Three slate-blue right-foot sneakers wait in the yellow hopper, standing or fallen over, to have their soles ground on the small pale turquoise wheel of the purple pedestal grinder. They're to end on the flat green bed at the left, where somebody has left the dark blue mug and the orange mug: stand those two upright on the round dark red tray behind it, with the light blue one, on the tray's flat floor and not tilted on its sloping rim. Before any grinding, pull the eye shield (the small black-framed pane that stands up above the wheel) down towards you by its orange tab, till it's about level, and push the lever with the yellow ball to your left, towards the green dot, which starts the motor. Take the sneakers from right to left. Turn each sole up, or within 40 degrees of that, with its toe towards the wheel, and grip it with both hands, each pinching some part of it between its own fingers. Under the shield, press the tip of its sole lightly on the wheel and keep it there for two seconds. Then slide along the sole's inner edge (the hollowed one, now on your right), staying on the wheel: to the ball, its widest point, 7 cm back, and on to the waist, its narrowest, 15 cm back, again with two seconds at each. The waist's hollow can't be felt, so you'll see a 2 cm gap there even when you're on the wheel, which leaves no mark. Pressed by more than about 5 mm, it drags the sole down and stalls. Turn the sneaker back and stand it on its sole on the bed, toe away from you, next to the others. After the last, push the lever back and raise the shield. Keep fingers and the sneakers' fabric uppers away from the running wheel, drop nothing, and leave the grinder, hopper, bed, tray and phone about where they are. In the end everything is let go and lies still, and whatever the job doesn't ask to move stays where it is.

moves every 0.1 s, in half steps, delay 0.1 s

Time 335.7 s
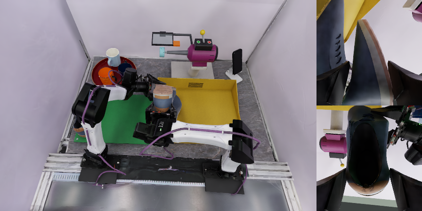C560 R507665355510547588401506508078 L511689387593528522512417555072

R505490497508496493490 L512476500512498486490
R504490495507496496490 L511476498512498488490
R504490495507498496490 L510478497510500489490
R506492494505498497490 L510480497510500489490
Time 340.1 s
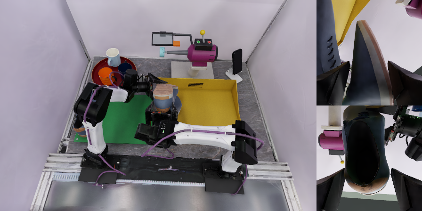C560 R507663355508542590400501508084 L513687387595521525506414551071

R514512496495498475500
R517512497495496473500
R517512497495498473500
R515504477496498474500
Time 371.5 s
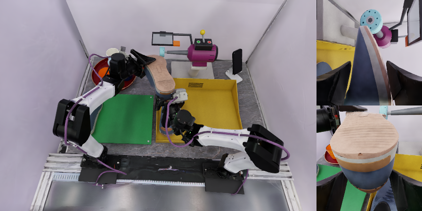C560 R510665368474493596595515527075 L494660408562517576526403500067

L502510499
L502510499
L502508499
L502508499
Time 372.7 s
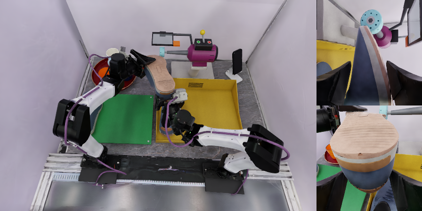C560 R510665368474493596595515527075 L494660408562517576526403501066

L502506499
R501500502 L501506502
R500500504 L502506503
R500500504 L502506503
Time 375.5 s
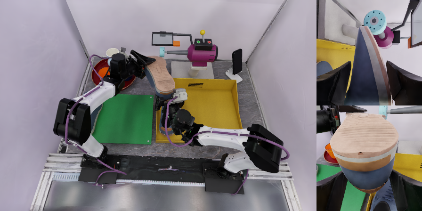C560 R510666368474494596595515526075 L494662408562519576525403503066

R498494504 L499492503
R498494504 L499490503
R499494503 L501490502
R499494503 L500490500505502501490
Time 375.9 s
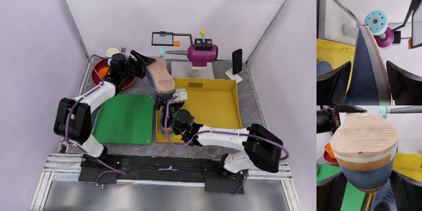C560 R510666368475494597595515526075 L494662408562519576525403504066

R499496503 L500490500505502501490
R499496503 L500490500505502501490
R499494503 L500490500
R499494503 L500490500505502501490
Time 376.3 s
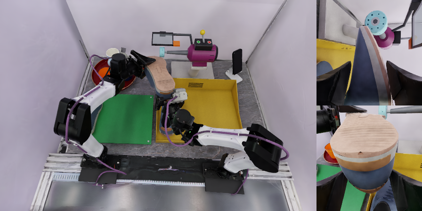C560 R510666368475494597595515526075 L494662408562519576525403504066

R499494503 L500490500505502501490
R499494503 L500490500
R499494503 L500490500505502501490
R499494503 L500490500
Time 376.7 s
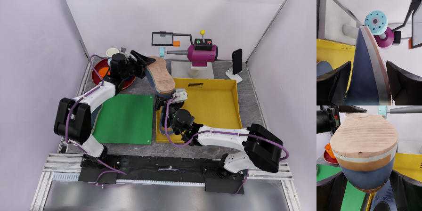C560 R510666368475494597595515526075 L494662408562519576525403504066

R499494503 L500490500
R499494503 L500490500
R499494503 L500490500
R499496503 L500490500
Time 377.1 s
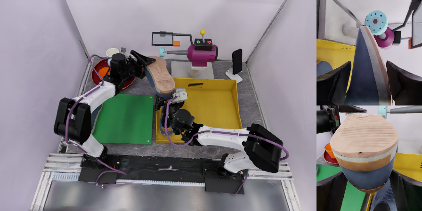C560 R510666368475494597595515526075 L494662408562519576525403504066

R499494503 L500490500
R499494503 L500490500505502501490
R499494505 L499490503
R498494508 L500490507
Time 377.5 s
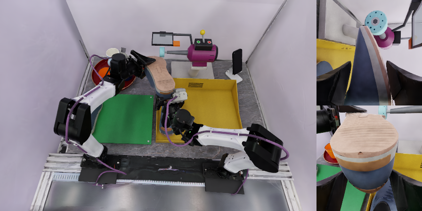C560 R510666368475494597595515526075 L494662408562519576525403504066

R498494508 L499490505505502501490
R499494505 L500488504505502501490
R498494504 L501486502508502502490
R499494503 L501486502508502502490
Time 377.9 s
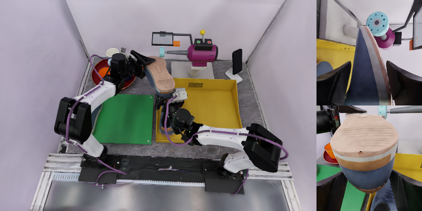C560 R510666369475494597595515526075 L494663409562520576525403505066

R499494503 L501486502508502502490
R499494503 L501486502508502502490
R499494503 L501486502508502502490
R499494503 L501486502508502502490
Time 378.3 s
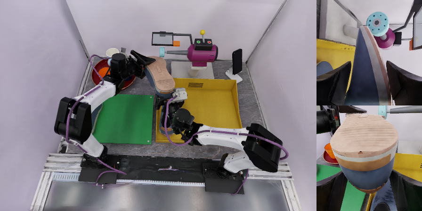C560 R510666369475494597595515526075 L494663409562520576525403505066

R499494503 L501486502508502502490
R499494503 L501486502508502502490
R499494503 L501484502508502502490
R499494503 L501486502508502502490
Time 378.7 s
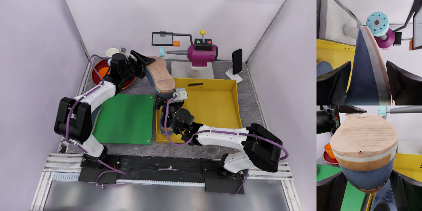C560 R510666369475494597595515526075 L494663409562520576525403505066

R499494503 L501486502508502502490
R499494503 L501486502508502502490
R499494503 L501486502508502502490
R499494503 L501486502508502502490
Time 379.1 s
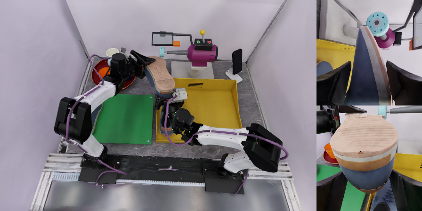C560 R510666369475494597595515526075 L494663409562520576525403505066

R499494503 L501486502508502502490
R499494503 L501486502508502502490
R499494503 L501486502508502502490
R499494505 L500486504508502502490
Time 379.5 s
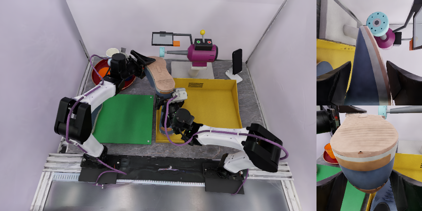C560 R510666369475494597595515526075 L494663409562520576525403505066

R498494508 L501486506508502502490
R498494508 L501486506508502502490
R500494507 L501484506508502502490
R499492505 L502482503508502502490
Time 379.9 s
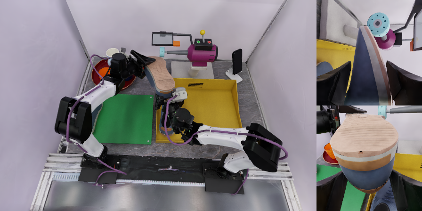C560 R510666370475494597595515526075 L494663409561521576525403506066

R499492503 L502482503510502501490
R499492503 L501482502510502501490
R499492503 L501482502510502501490
R499492503 L501482502510502501490
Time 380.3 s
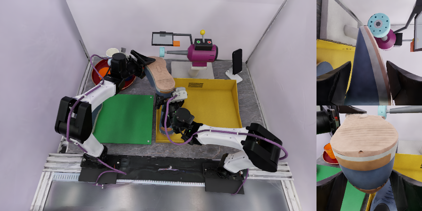C560 R510666370475494597595515526075 L494663409561521576525403506066

R499492503 L501480502510502501490
R498492501 L501480502510502501490
R498492501 L501480502510502501490
R498492501 L501482502510502501490
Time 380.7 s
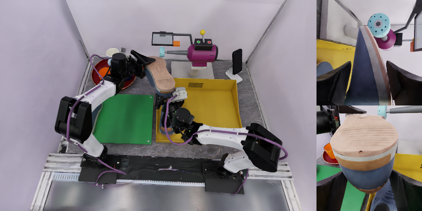C560 R510666370475494597595515526075 L494663409561521576525403506066

R499492503 L503480501510502501490
R498492501 L501482502510502501490
R498492501 L501482502510502501490
R498494501 L503482501510502501490
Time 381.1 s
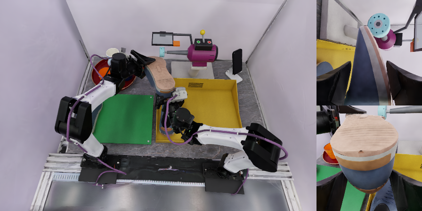C560 R510666370475494597595515526075 L494663410561521576525403506066

R498494501 L503482501510502501490
R498494501 L503482501510502501490
R498494501 L503482501510502501490
R498494501 L503482501510504501490
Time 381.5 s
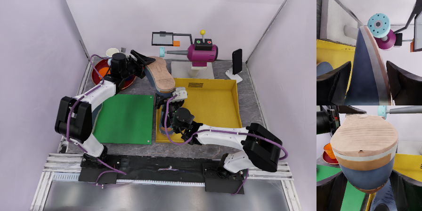C560 R510666370475494597595515526075 L494663410561521576525403506066

R498494501 L503482501510504501490
R493494504 L499482503510504501490
R490496506 L496484505510504501490
R487498510 L493484509510504501490
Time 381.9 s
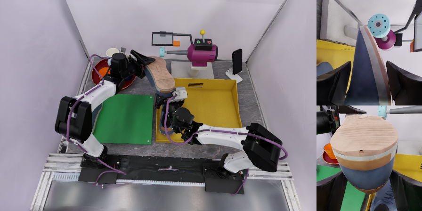C560 R510666370475494597595515526075 L494663410561521576525403506066

R487498510 L492486510510504501490
R487500510 L494486510510504501490
R487500510 L494486510510506501490
R488500512 L494488510510506501490
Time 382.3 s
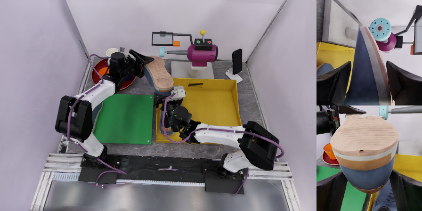C560 R508667372475495597596515526075 L492664411560521577526404507066

R488502512 L494488510510506501490
R489502513 L495488512510506501490
R489502513 L495490512510506501490
R492502510 L500488507510506501490
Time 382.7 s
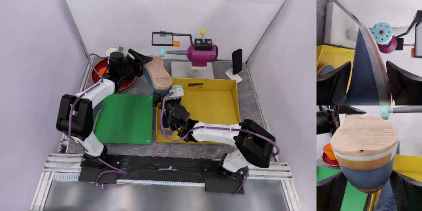C560 R507668374475495597596515526075 L490665413560522577526404507066

R495498503 L502484503512506500490
R497496499 L502482499510506501490
R497496499 L503482498510506501490
R497496499 L503482498510506501490
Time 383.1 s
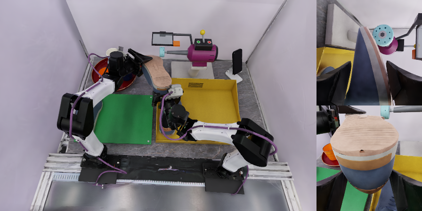C560 R506668375475495597596515525075 L490665414560522577526404507066

R497494499 L503482498510506501490
R497496499 L503484498509506499490
R497496499 L503484498509506499490
R497496499 L503484498509506499490
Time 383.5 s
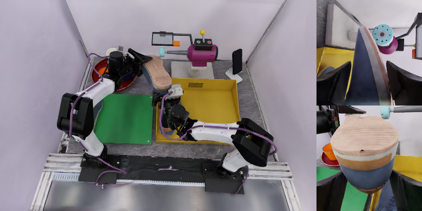C560 R506668375475495597596515526075 L490665414560521577526404506066

R497494499 L503484498507504500490
R499494498 L504486500506504499490
R499494498 L504486500
R499494498 L504486500
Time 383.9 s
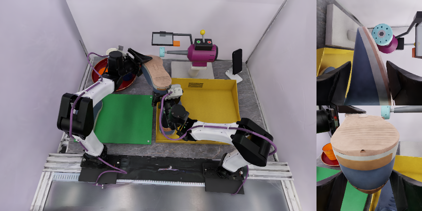C560 R506668375475494597596514526075 L490665414561521576527404504066

R499496498 L504488500
R499496498 L504488500
R499496498 L504488500
R499496498 L504490500
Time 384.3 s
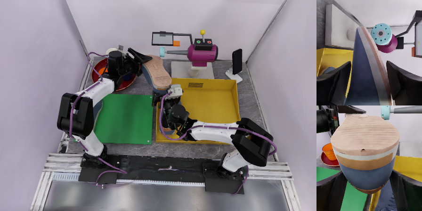C560 R506668375475494597596514526075 L490665414562520576527404503066

R498498497 L504490500
R498498497 L504492500
L503492498
L503492498
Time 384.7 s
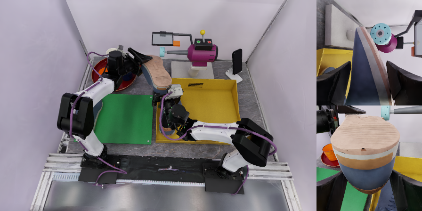C560 R506668375475494597596514526075 L490664414562519576527404502067

L502492499
L502494499
L502494499
L502494499
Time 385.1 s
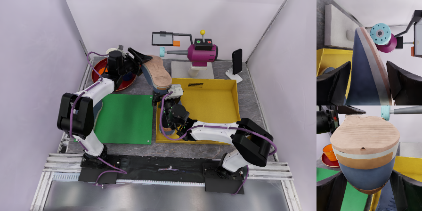C560 R506668375475493597596515526075 L490664414562519576527404502067

L502494499
L502494499
L502494499
L502494499
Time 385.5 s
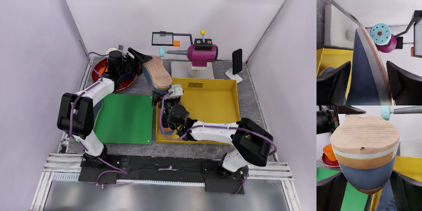C560 R506668375475493597595515526075 L490664414562519576527404503067

L502494499
L502494499
L502494499
L502496499
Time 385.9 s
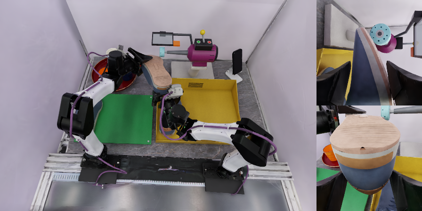C560 R506668375475494597595515526074 L490664414562519576526404503067

L502494499
L502496499
L502496499
L501496497
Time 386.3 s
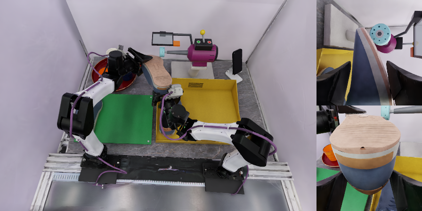C560 R506668375475494597595515526074 L490664414562519576526404503067

L499496498
L499496498
hold
hold
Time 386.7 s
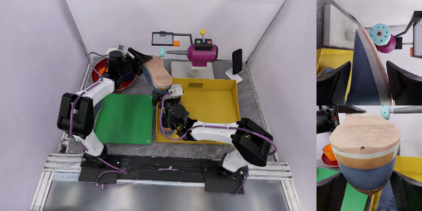C560 R506668375475494597596515526074 L490664414562519576526404503066

hold
hold
hold
hold
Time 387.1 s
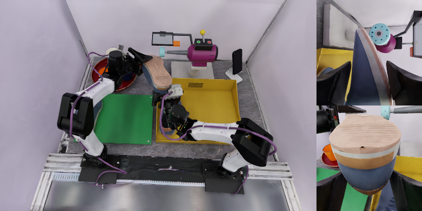C560 R506668375475494597596515526074 L490664414562519576526403503066

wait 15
R499500505 L496502505
R497500511 L494504510
R495502515 L493504516
R493502520 L491506519
R491502524 L488506523
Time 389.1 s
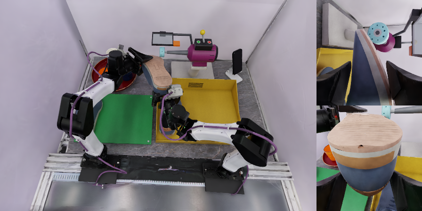C560 R506668375474494596595515526074 L490663414563519575526403502066

R491502528 L489506528
R491500531 L488506530
R492498533 L490504534
R492494533 L490504534
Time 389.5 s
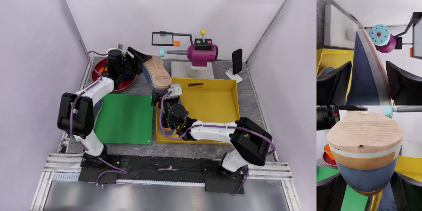C560 R505669376473494596595514528074 L489664415562520576527404503065

R492494533 L490500534
R490492534 L490498534
R491492536 L490498534
R491490536 L491496536
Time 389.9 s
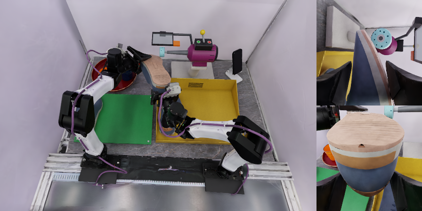C560 R504669378473494596595515528074 L488664417562521575527404505064

R493490535 L493494535506500499490
R494490529 L494494529506500499490
R498490524 L498494524506500499490
R499492522 L501498521505500497490
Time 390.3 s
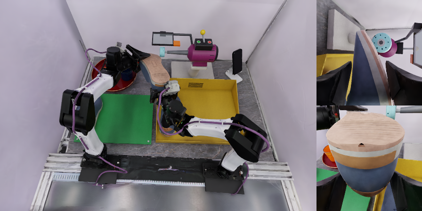C560 R503669380472494596595515528074 L487664419562521576527404505064

R500492519 L502500520
R500492519 L502502520
R501492518 L502506520
R502494515 L503508517
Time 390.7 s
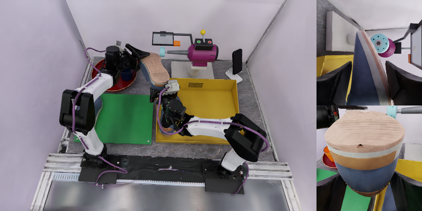C560 R503669381472494596595515529074 L487662420562519576527404502063

R504496511 L505516513
R507498508 L505524509
R508498505 L506528506493500500490
R509500504 L505532504491500501490
